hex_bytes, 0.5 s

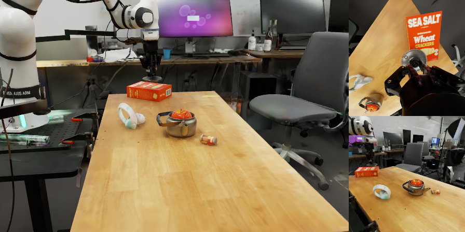R -111 296 1499, 1 100 2, 61 -2 79, 24. Camera 435, 0 33 95, 100 0 0

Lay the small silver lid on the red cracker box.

9449978998047EE71DFEA
